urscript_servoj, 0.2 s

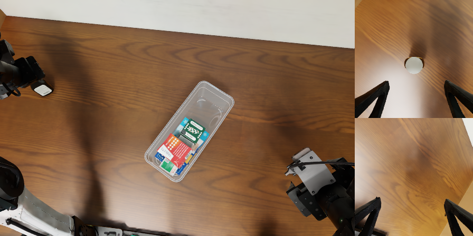R joints -14 55 57 -61 -1 -59, 232 -303 214, 49 -11 -86, 59 -69 43, 87. L joints 29 117 100 -48 -3 -7, 428 503 143, 35 27 -90, 59 -81 -1, 77. Camera 156 -1 761, 31 5 -95, 12 -99 -1
servoj([-0.2368, 0.9559, 0.9967, -1.0687, -0.0170, -1.0359]) # right
rq_move(5) # right
servoj([0.5055, 2.0382, 1.7390, -0.8324, -0.0451, -0.1153]) # left
rq_move(35) # left

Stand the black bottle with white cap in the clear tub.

rq_move(3) # right
servoj([0.5129, 2.0457, 1.7745, -0.8194, -0.0668, -0.1662]) # left
rq_move(36) # left
